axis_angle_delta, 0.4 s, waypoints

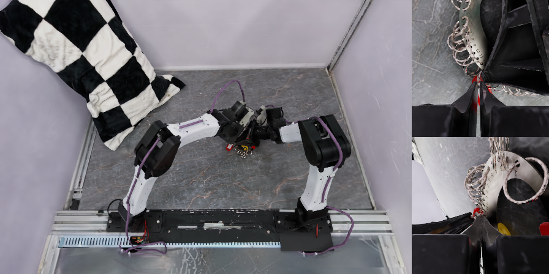R 330 -83 15, 26 80 -54, -18 -52 -84, 0. L 328 -63 30, 34 -32 -88, -67 -74 2, 1. Camera -167 14 956, 48 3 -88, 1 -100 -3

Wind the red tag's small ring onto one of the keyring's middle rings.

right position: -0.3 -0.5 -1.4; rotation: -0.77 0.45 -0.46 3.3
left position: -0.2 0.9 -0.1; rotation: 0.99 0.15 -0.02 1.6; gripper: 0.0
